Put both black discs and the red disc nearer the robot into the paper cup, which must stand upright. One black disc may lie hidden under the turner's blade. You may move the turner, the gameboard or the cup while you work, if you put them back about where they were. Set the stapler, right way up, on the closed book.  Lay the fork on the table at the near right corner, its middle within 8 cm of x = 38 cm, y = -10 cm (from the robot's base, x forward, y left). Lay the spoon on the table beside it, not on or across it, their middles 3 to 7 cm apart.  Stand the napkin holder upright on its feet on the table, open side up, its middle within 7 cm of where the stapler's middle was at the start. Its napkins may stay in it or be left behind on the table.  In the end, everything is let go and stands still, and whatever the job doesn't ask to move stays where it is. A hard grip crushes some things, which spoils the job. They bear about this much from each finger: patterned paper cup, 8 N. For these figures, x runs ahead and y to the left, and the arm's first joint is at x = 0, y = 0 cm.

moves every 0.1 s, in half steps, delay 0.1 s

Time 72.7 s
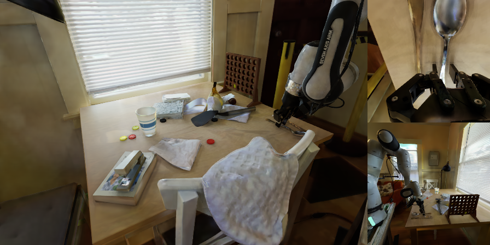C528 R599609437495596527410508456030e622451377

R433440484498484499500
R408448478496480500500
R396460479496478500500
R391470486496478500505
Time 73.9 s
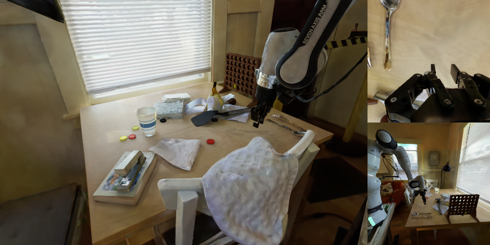C528 R568600423495599513428506431036e621448365

R380498488497474497505
R380498488495476496506
R380498488495476496500
R380498488494476498500
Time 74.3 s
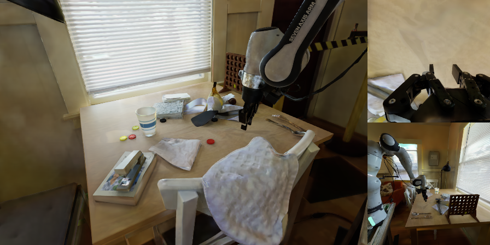C528 R554599419497599510437505423042e617450364

R378498487494476498500
R379500485494476498500
R380502486493476497500
R402504491494482498500
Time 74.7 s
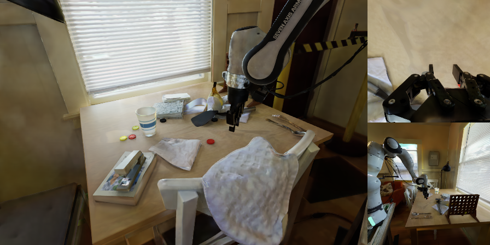C528 R542598416499600506446504416043e612453364

R409504491496484500505
R417506492496486500505
R420504489496486500500
R425502489496488500500
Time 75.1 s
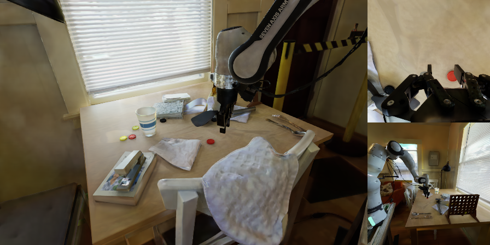C528 R533598414500600504453503412048e608456365

R428502490495490502500
R435504491497490503500
R441504491497492503500
R444504490497492503500
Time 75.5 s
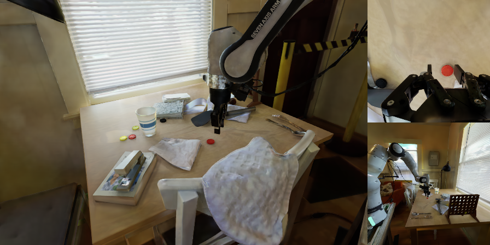C528 R528598413501600502457503410048e606458365

R444504488497494503500
R444502488497494503500
R448504490497494503500
R454504492497496503500
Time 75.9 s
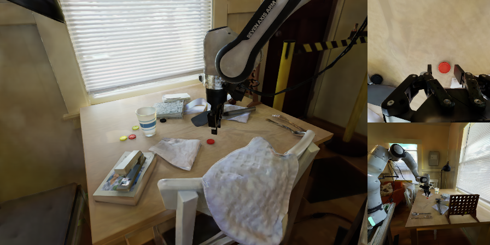C528 R525598412502600502460502409048e604459365

R459504494
R464504494
R464504492
R464502492
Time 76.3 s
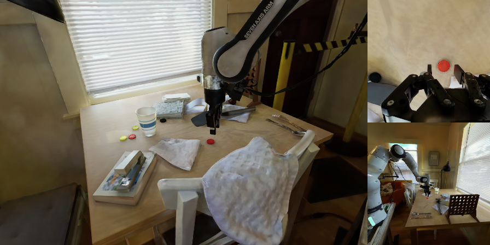C528 R524598412502600501460502408048e603460366

R469502492
R478504495
R488504497
R496502498
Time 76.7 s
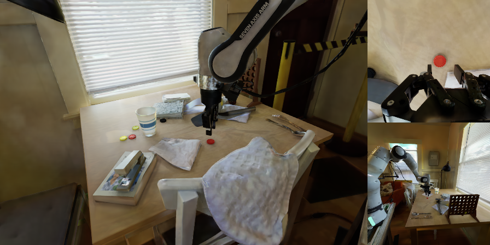C528 R520598411501600500461500408048e602462366

hold
R503498499
R503496499
R503496499
R503496499
R503496499
R503496499
R504496500
R504496500
R504496500
R504512500
R506528500
R506544500
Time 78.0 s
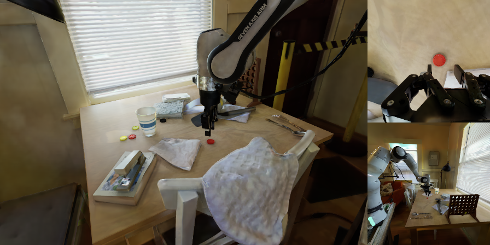C528 R519599411501600500461500408048e601463366

R506558502
R501564503
R497564503
R492552503
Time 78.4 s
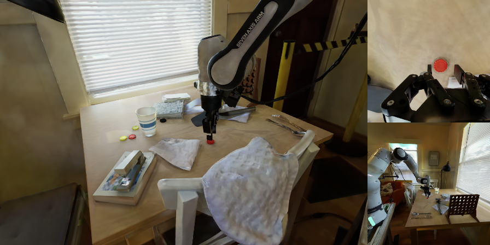C528 R521604411502600499461500408048e599465366

R490540503
R488530504
R486522503
R486518503
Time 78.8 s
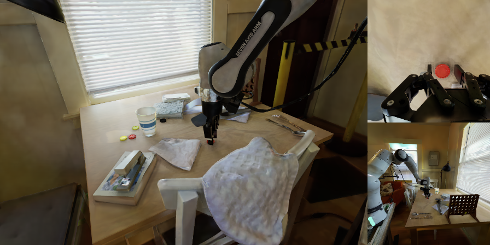C528 R522609411503600500461501408048e597467366

R486518503
R485516505500498504460
R488516504500498504460
R491512505501500503460
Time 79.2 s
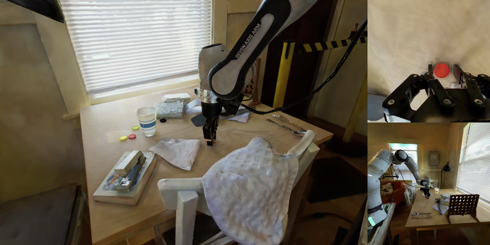C528 R521610411501600500461501408041e597467367

R496508505499500502463
R499508502500500500470
R500508500500500500470
R502508501501500498470
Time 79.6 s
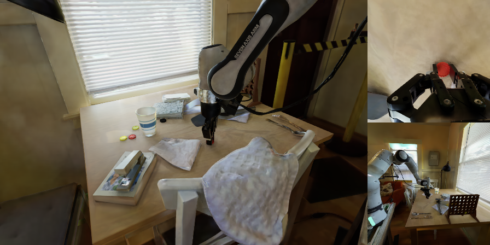C528 R520610411500600500461500408029e597468367

R502508501
R502508501
R503508499
R503508499
R503508499
R503508499
R503508499
R503508499
R503492499
R503476499
R503456499
R503434499
R504424500
R510416497
R516426498
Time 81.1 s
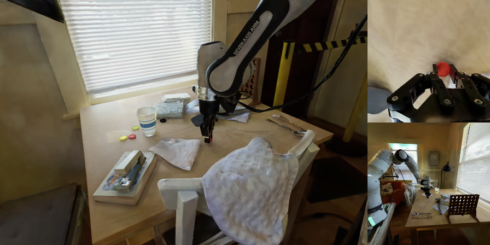C528 R518607412499600500461499408029e598467367

R519442497
R521456496
R523466496
R523468496
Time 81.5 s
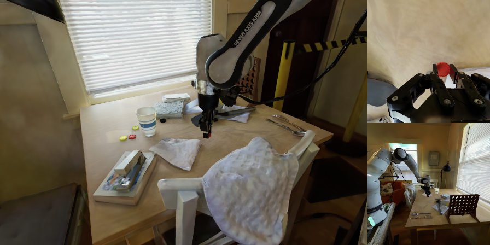C528 R517602412498600499461499408029e600465367

R523468496
R521470496
R517476494
R514486493
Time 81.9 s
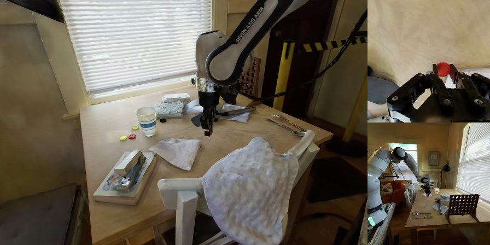C528 R518600412500600500462500407029e601463366

R510496496
R505502498
R500506500
R497506503
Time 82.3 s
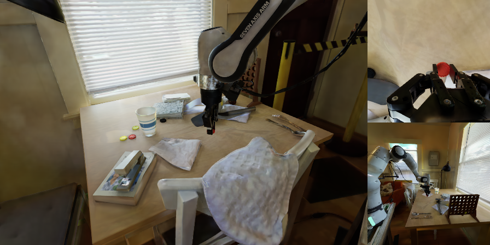C528 R520598411501600500461501408029e602461365

R494504504
R492502503
R492502503
R492502503
R492502503
R492502503
R494504504
R494504504
R495504502
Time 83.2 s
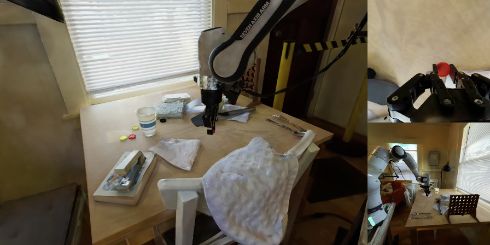C528 R520598411501600500461501408029e602461365

R495504502
R497504503
R479492509501500503490
R462478515501500507490
R444464520503500510490
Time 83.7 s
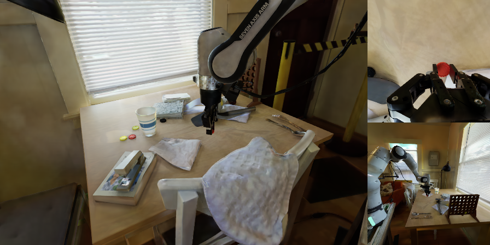C528 R519598412500600501461501408029e602462365

R436456526504500510490
R430452528504500510490
R430454530503502510490
R431456530503502508490
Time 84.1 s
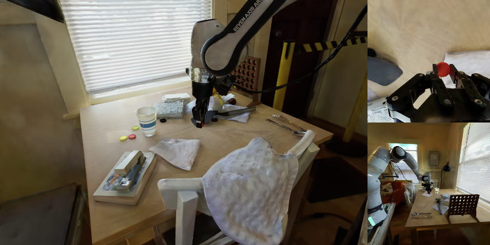C528 R509591415493600504462501408029e601463366

R431458530501502507490
R431462532501500507490
R428466533501500507490
R426470533501500507490
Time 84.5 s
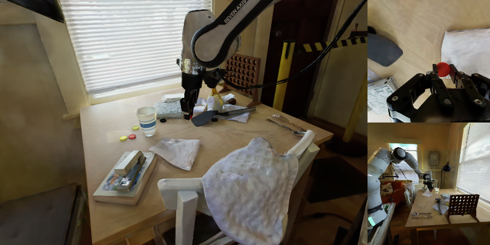C528 R498584419487599507461501408029e599465366

R423474531501500509490
R420478532501502509490
R416482531501502509490
R414486530500502511490
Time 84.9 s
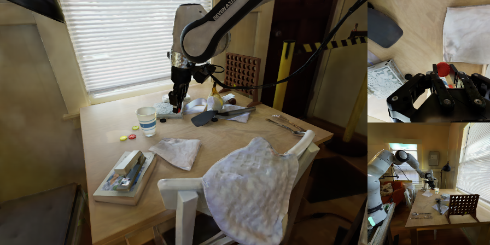C528 R487579424482598510462502408029e596469368

R413490529500500511490
R410494530500500511490
R413498529498500510490
R433500520497500507490
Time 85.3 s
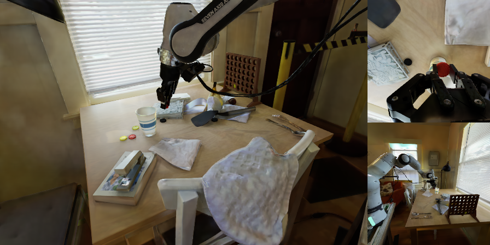C528 R475576429476596514462503408029e592476370

R439504518497500507490
R444504516495502507490
R447504513495502507490
R454502512495500507490
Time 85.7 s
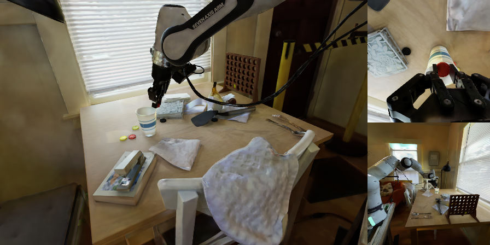C528 R467576432472595516461504408029e588483372

R461504510493500506490
R467504508493500506490
R472502506492500503490
R474502505492500503490
